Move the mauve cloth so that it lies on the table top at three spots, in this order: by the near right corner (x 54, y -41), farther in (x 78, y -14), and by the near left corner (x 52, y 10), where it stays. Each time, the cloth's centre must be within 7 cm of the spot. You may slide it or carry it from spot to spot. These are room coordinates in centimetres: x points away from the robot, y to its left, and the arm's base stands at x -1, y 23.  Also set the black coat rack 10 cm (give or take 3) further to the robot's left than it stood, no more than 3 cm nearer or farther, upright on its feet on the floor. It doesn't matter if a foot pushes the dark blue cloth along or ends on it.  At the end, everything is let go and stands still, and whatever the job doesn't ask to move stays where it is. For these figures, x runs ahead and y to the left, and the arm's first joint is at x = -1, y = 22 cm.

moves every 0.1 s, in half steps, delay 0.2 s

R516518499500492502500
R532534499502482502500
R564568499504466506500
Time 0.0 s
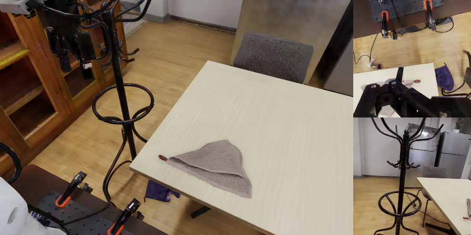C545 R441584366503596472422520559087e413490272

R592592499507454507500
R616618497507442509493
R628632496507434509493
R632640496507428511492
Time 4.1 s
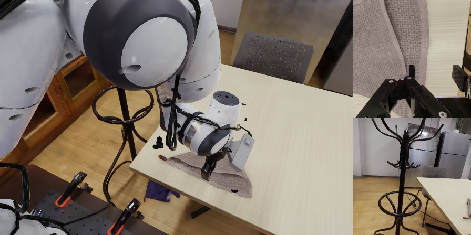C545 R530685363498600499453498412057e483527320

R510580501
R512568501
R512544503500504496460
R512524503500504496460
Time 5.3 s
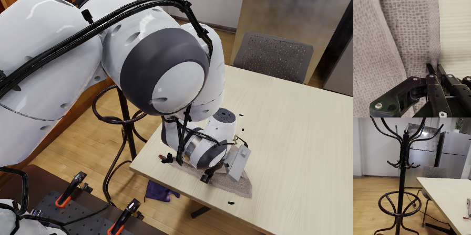C545 R531699364499600501452500412009e488538323

R504514496
R504514494
R504514494
R504514494
R504494494
R504472494
R504472494
R502472494
R500474494
R500476494
R499476492
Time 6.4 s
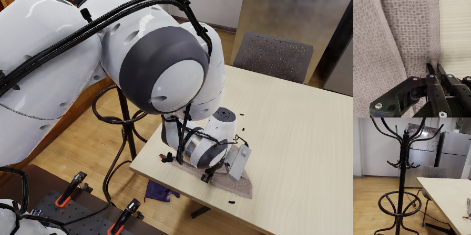C545 R531698364499600501452500412009e487538323

R499476492
R497478492
R493482493
R492488495
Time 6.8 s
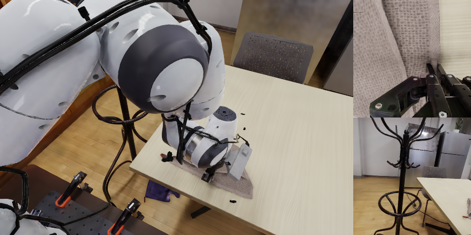C545 R532697364500600501451500413009e487537323

R492496495
R494502496
R496504498
R500504500
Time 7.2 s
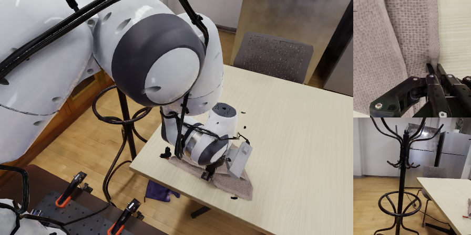C545 R531694364499600499451499413009e486535323

R502504502
R502504502
R502504502
R502504502
R502504502
R502504502
R502504502
R525500492502500498491
R549496480502502498491
R593496459504506496491
R628496442504508494491
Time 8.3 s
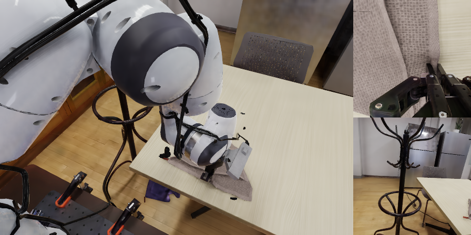C545 R531695363499600499450499413009e486535322

R653502426504508494491
R664508421504508494491
R667514425506508494491
R667518431506508494491
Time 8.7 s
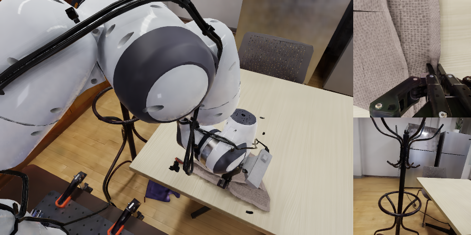C545 R548692353503600499446501416009e490536316

R666520437507508493491
R668520441507508493491
R670520442507508493491
R672520440507508493491
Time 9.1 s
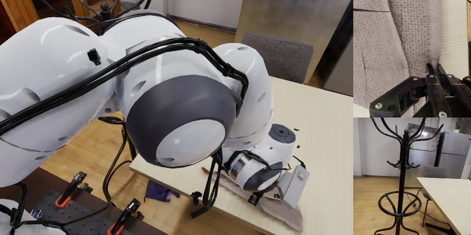C545 R572692339508600500441504420009e496542307

R670526442507508493491
R668534445509508493491
R645540456509508493491
R624542468509506493491
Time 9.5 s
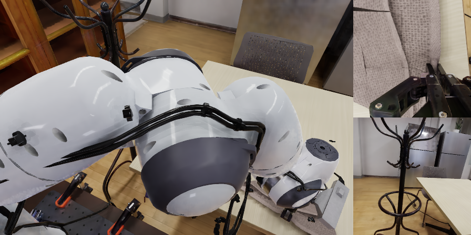C545 R594692327512599499437507423009e501553300

R583538487510504497491
R552530504510502499491
R531520514510500499491
R519512517510500499491
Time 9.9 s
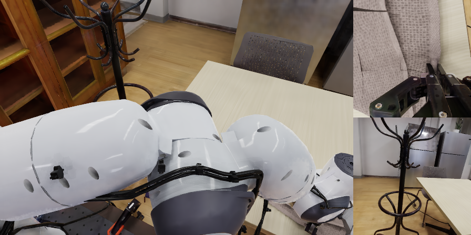C545 R610695320515599499435509425009e504567296

R513506515510500501491
R509506513510500501491
R509504509508498501491
R506502504
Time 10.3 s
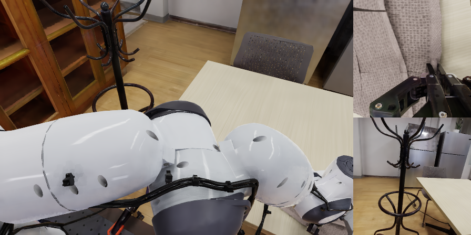C545 R612697321515599500434510425009e504572296

R504502502
hold
hold
hold
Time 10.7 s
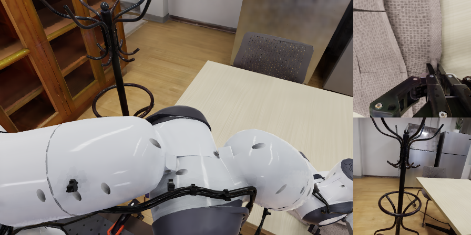C545 R613697322515599503435512425009e504574296

hold
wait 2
R488488523
R480476546
R461476589502500500491
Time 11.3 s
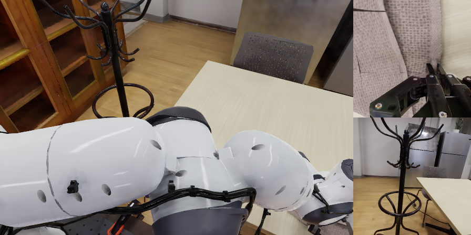C545 R613697322515599504435513425009e504574296

R445478621
R429482646504504500491
R424486656
R422488657504504496491
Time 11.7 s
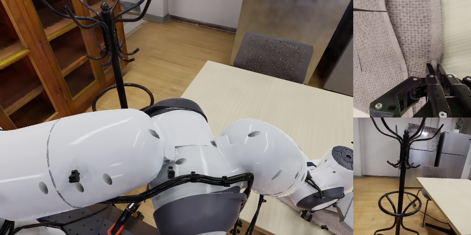C545 R609696335514599506436514424009e503573301

R424488651504504496491
R425488646504504496491
R429488642504506496491
R431488644504506494491
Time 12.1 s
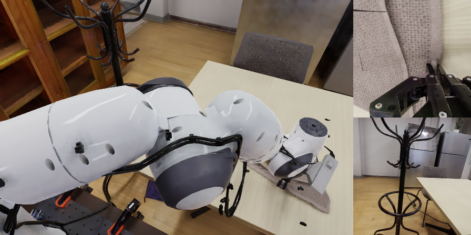C545 R598696362514599509437515424009e500570311

R433488646504506494491
R437496643504504494491
R445502641503504492491
R461510617503504492491
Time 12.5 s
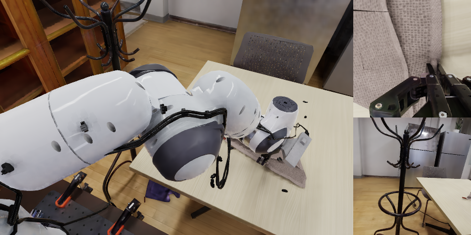C545 R587695385513599511436517425009e496570322

R473518594503506492491
R492520553502506494491
R506516522500506494491
R514510501498506494491
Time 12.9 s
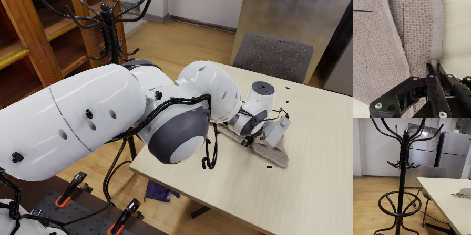C545 R578695405514598514437520425009e491573329

R516504495498506494491
R514500495498506496491
R512500495496506496491
R510502495496504496491
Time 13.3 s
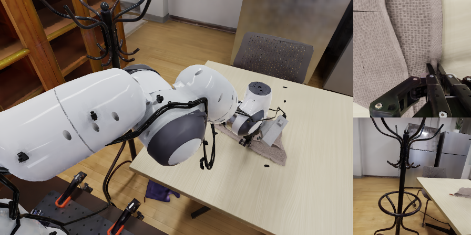C545 R578697407515598515437521426009e490576331

R506502496
hold
hold
hold
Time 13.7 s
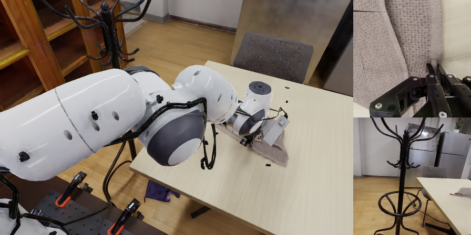C545 R579697406516598513435521427009e490577331

hold
hold
hold
R477488490500498502491
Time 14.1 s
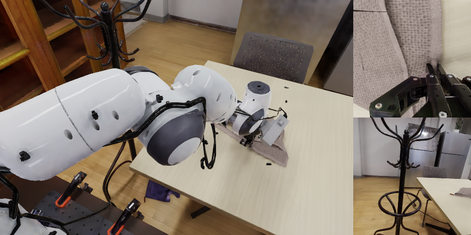C545 R579697406517598512435520427009e490577331

R456478479498494504491
R415478461494490506491
R381476443493488509491
R348476426493486511491
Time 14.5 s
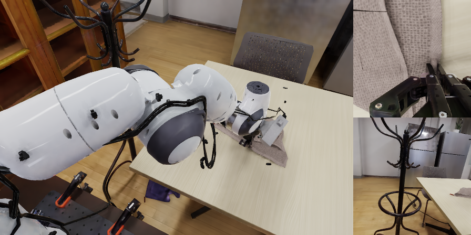C545 R577697405516598512436519425009e490575331

R326474411491484513491
R314472402491482515491
R305470395489482515491
R303470393489482515491
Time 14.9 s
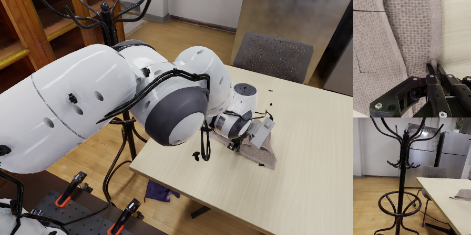C545 R562698399512599508441514420009e490561331

R303468393489482513491
R303468395489482513491
R305468399491482513491
R312474405491482511491
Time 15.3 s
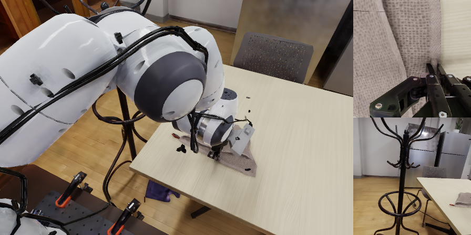C545 R538698388504600503448505415009e487547329

R320480408493484511491
R347490420495486508491
R368498430497488508491
R406496447498492506491
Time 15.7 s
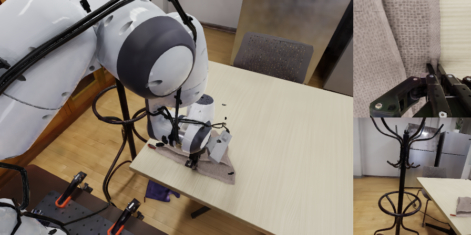C545 R516698377499600497455497411009e483537330

R431496461498496504491
R447496468
R456496473
R458494475500498504522
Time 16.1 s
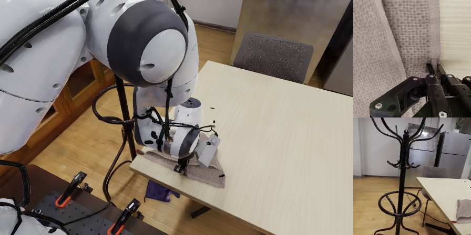C545 R507698372497600495458495409009e480534331

R460492477502498504522
R462474479500498504534
R469456486502498504524
R479420494502498502540
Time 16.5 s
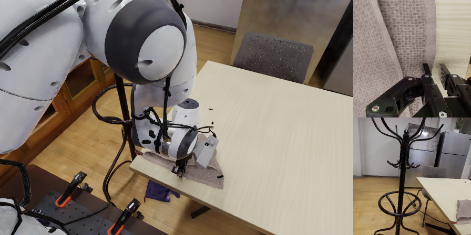C545 R505698370497600495458494409024e479533330

R486384499502498502540
R490368497502500502533
R489362489500500502524
R489396483498500502514
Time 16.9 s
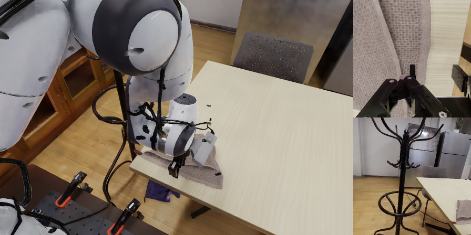C545 R503691371497600496458495409061e477527328

R484432481
R483464483
R481484487498498506500
R483490491498498506500
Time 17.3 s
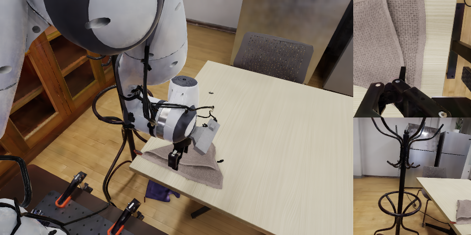C545 R504677370499600496458496409080e473517321

R490490495
R498490496
R500490500
R502494500
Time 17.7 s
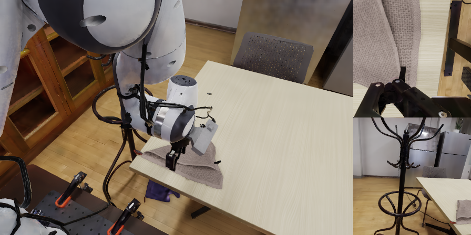C545 R501677369496600495458494409080e472516320

hold
hold
hold
hold
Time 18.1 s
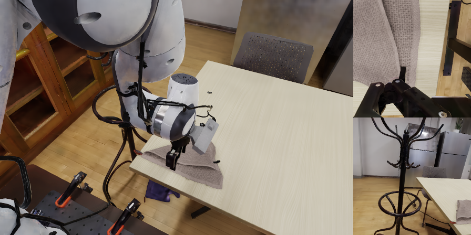C545 R501675369496600495459494409080e472515319

R500504504e502504502
R499506508500502502500e502506504
R497508518502502504500e505510510
R494512529502504506500e507516515
R491518543503504510500e510522521
R488524557505506512500e512532529
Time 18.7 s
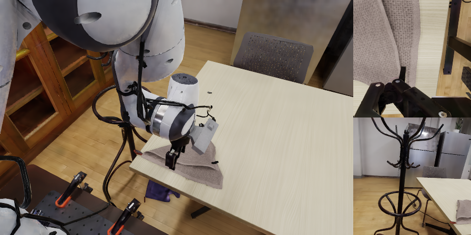C545 R501675370495600496458494409080e472515319

R486532571505506516500e517542537
R481540584507508517500e520550545
R473546592510508521500e522558548
R466550603512510523500e522564552
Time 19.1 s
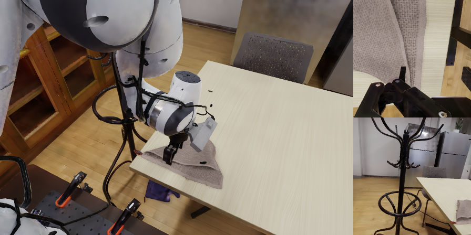C545 R498676376488599499455494411080e472516321

R459552610512510525500e520570555
R451550618514512527500e519574557
R442550625516512531500e517576559
R436548631521512532500e515580559
